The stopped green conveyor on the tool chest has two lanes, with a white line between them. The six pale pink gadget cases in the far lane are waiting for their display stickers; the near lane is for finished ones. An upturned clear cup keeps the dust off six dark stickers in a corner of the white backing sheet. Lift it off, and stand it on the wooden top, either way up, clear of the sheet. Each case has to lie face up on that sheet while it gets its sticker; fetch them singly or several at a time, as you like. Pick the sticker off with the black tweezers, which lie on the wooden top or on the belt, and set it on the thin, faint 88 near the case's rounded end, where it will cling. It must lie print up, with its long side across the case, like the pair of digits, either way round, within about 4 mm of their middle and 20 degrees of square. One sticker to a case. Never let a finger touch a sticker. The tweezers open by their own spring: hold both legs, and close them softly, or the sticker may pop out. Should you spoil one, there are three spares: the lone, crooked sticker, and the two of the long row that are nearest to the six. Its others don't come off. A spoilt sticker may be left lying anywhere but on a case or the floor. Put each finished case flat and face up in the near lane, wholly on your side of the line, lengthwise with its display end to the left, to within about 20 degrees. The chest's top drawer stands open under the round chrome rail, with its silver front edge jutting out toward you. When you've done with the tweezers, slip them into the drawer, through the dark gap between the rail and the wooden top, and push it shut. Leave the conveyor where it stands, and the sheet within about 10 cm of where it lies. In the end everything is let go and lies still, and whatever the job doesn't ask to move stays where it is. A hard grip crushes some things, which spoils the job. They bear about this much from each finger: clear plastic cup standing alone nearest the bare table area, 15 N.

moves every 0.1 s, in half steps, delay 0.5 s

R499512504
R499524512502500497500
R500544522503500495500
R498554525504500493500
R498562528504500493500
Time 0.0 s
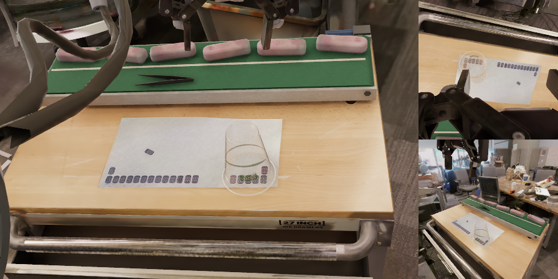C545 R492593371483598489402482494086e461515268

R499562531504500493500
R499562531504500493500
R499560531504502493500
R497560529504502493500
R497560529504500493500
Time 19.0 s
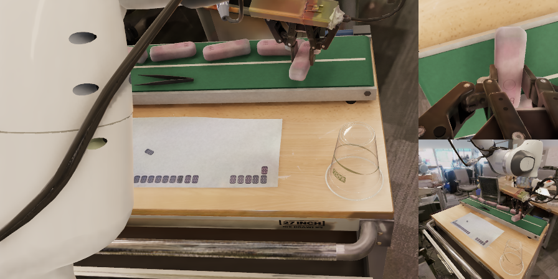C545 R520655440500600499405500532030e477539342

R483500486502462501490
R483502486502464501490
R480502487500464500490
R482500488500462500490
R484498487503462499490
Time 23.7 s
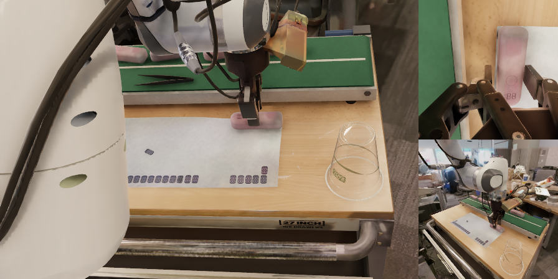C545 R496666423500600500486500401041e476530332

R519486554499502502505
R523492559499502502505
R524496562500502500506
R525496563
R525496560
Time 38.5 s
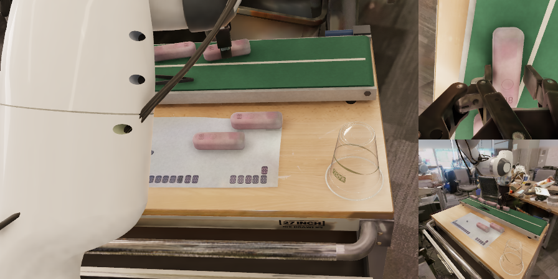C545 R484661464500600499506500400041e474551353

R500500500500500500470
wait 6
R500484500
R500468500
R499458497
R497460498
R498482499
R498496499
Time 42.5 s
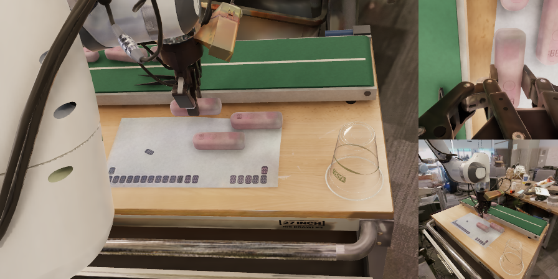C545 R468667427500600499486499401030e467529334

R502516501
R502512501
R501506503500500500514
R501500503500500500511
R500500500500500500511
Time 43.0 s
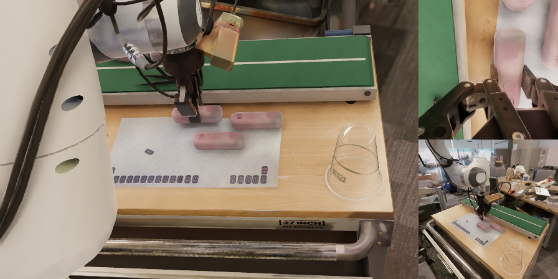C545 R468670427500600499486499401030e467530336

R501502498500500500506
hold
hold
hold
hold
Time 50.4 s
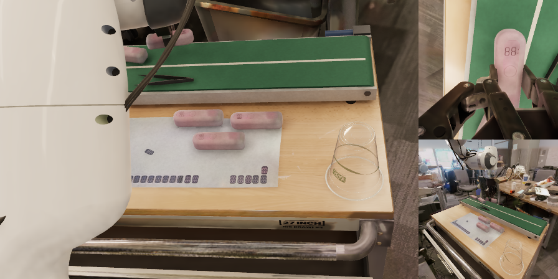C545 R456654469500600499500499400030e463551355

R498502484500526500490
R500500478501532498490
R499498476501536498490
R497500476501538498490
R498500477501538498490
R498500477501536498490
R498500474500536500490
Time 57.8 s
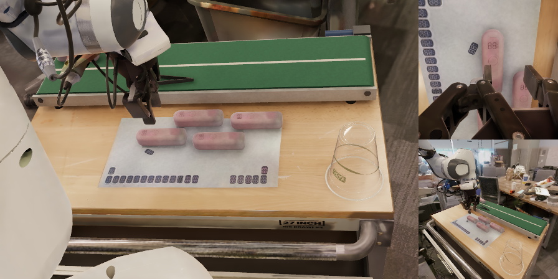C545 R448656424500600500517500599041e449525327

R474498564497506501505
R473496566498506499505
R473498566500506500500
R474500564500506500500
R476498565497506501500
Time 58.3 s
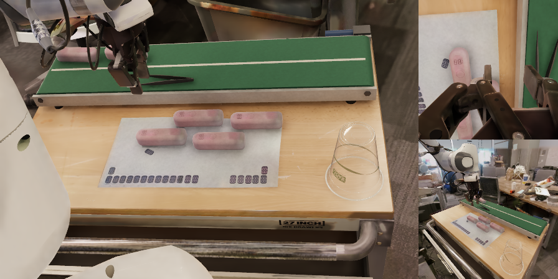C545 R442653439500600500522500597044e446530334

R474496564
R476498558499504502500
R485500540
R489500531500502500505
R488496528500504500505
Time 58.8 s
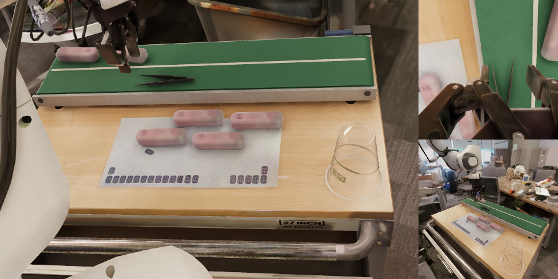C545 R436652455500600500527500596047e443539343

R487498527
R490502522
R493500517
R493498514
R493498514498502499500
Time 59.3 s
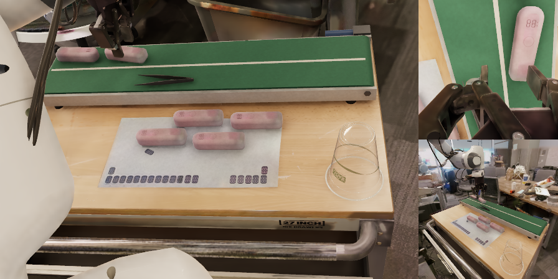C545 R432651466500600500530500595052e441548351

R493502514
R494502516
R497500512
R497498505
hold
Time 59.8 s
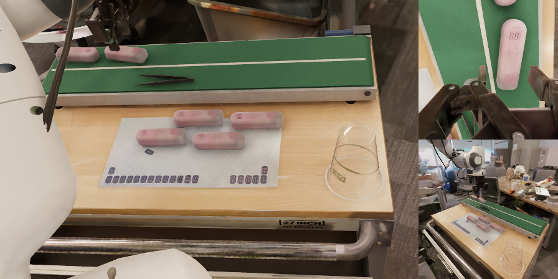C545 R430651470500600500531500595052e441553354

hold
hold
hold
R502510501500504500500
R502518501500508500500
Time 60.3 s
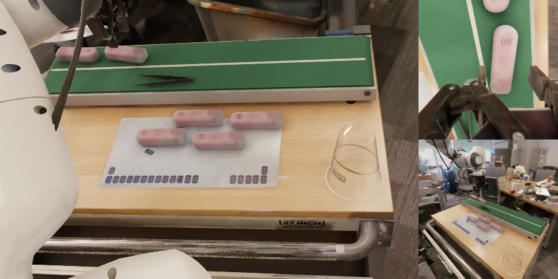C545 R429651472500600500531500595052e440556356

R503530502502508501493
R503534502502506501493
R504532501500504500491
R502528501
R501518503
R499512504
R499504502500500500460
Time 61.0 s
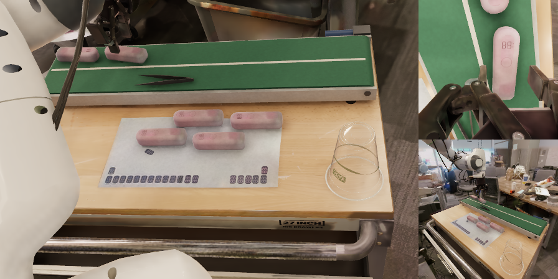C545 R430657472500600500537500593044e440557356

R499500502500500500460
R500500500500500500461
R500500500500500500470
R500500500500500500470
R499500502500500500470
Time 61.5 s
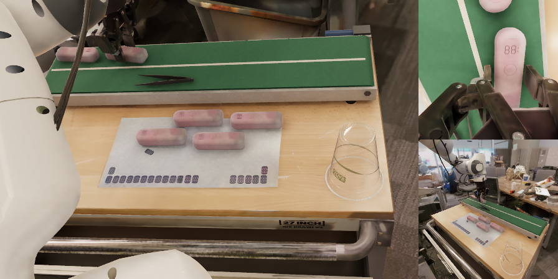C545 R430662472500600499537501593039e440559357

hold
hold
hold
hold
hold
hold
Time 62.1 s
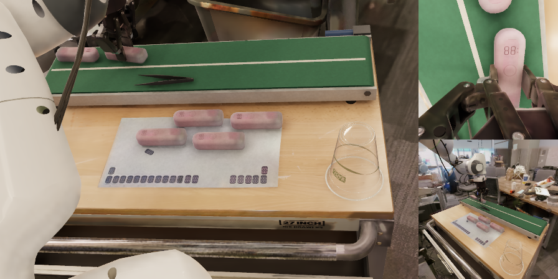C545 R430662472500600499537501593030e440560357

R500484500
R500468500
R501458498
R501460496
R502480497
R501494498
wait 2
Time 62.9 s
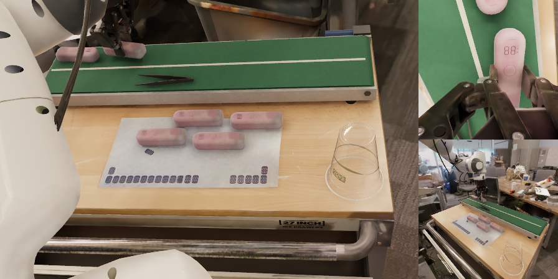C545 R430655473500600499537501593030e440558357

hold
hold
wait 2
R503502485502498501490
R507502471502496501490
R513502448500492500490
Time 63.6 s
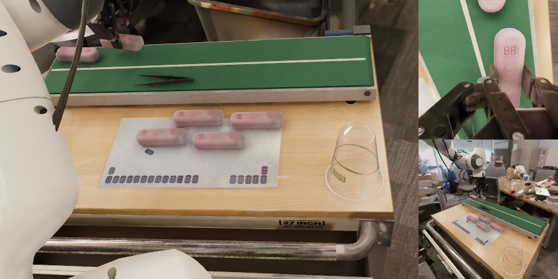C545 R430654472500600499537501593030e440556355

R514502440500490500490
R517504432500490500490
R518506430500490500490
R518504430500488500490
R518504430502488501490
R518504430502490501490
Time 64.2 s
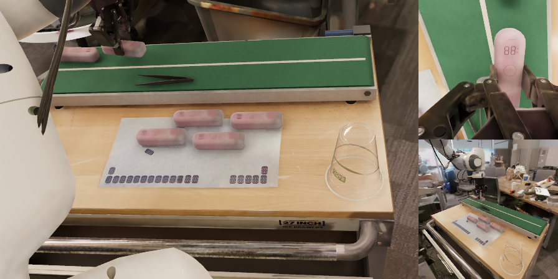C545 R433655462500600499532501595030e441547350

R518504430502488501490
R516506433501488498490
R517510435501490498490
R513522448500492500490
R510532463
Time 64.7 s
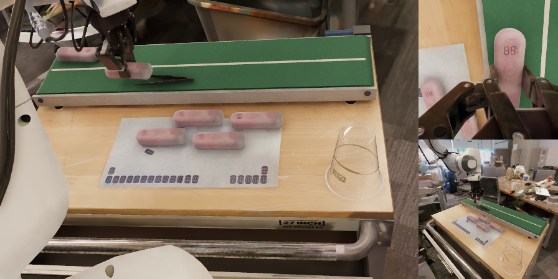C545 R437656446500600499523501597030e443536340

R504524486
R499524497
R497526501502498501490
R499534502
R500528500
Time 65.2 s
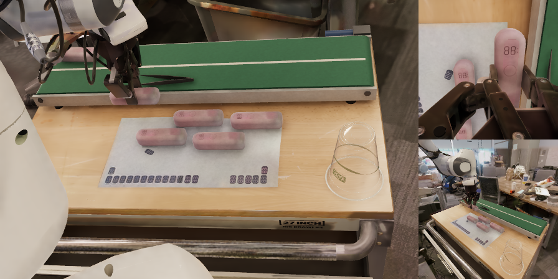C545 R441661431501600499515501599030e445530334

R497514501
R497510501
R499514502
R499518502
R499516502
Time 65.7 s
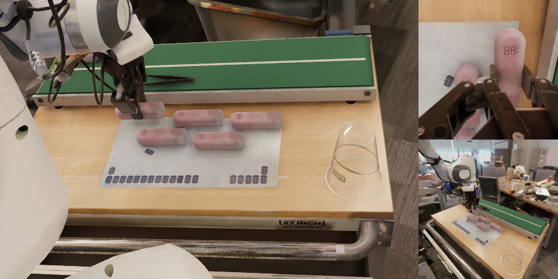C545 R441667431501600500515500599030e444531335

R499512502
R499508502499500502514
R499504502499500502511
R496500502499500502511
R497500501500498500506
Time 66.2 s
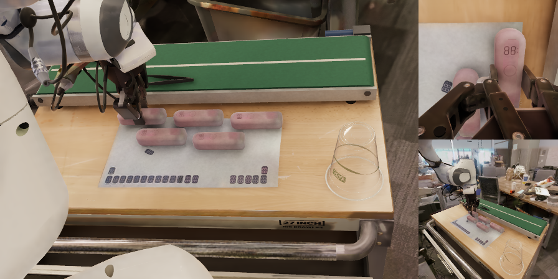C545 R441671431501600500515500599030e444533337

hold
hold
hold
hold
R500486500
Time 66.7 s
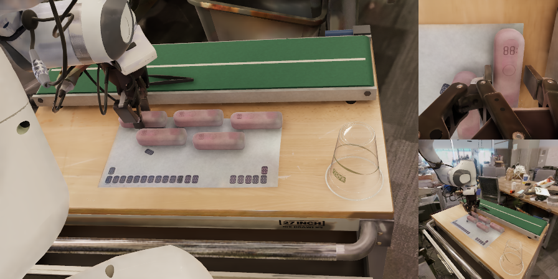C545 R440671431500600500514500599041e444533338

R499470502
R493448507
R491438511
R481442521498502499500
R477448528
R468460537
R465470542500502500500
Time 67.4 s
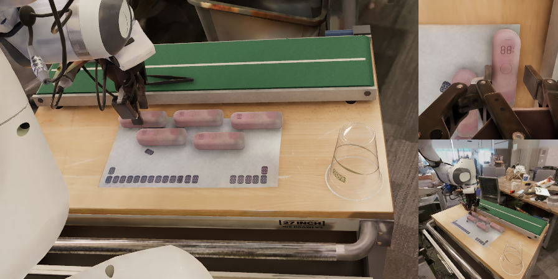C545 R440666432500600500514500599041e444532336

R462488549
R457496553
R454498554497502501505
R454496554497502501505
R454494554498502499506
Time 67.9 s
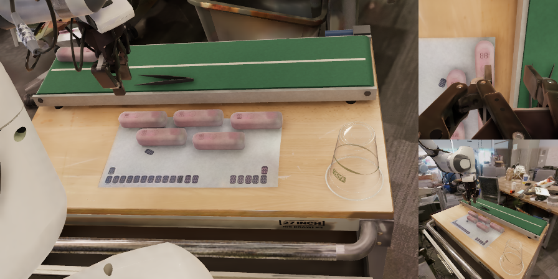C545 R433653440500600500515500599041e443532335

R453496555
R453496555
R456496555499502502500
R457494553
R461494548
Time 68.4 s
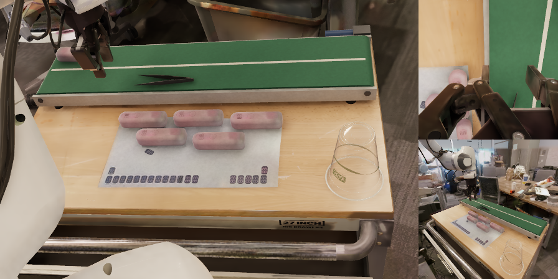C545 R422653454500600500516500599046e438541344

R471496533
R476496525
R480496523
R480496523500502500500
R482498519
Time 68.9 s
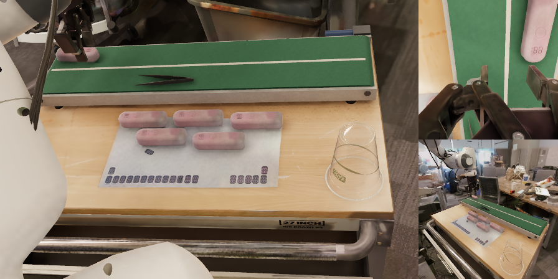C545 R410652468500600500517500598048e434555353

R486498514
R488496511
R489496509
R489496509
R486496510
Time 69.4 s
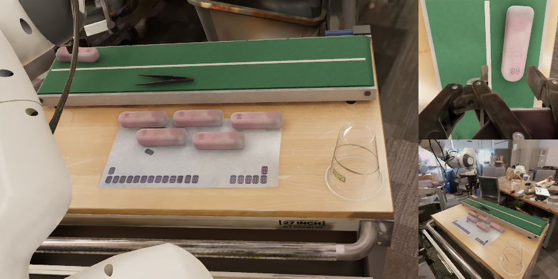C545 R406652474500600500518500598048e433564357

R489498509
R492498504
R497498501
R497496498
R497498498
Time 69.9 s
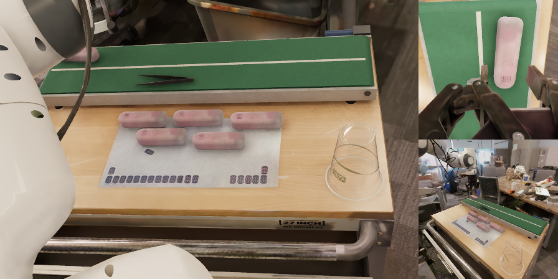C545 R404652476500600500518500598048e433569359

R497498498
hold
hold
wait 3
R500508500500504500500
R499516502500506500500
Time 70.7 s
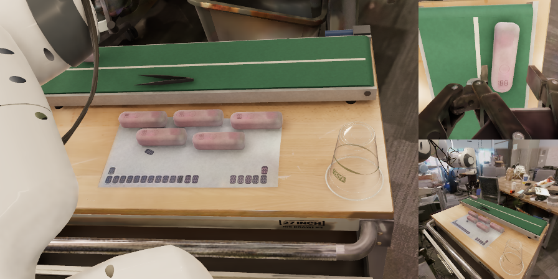C545 R403652477500600500518500598048e433573360

R499530504500506500500
R498538506501506498500
R498536506501504498493
R497528505500502500493
R499516504500502500495
R502512504
R501506503500500500460
R499502502502500501460
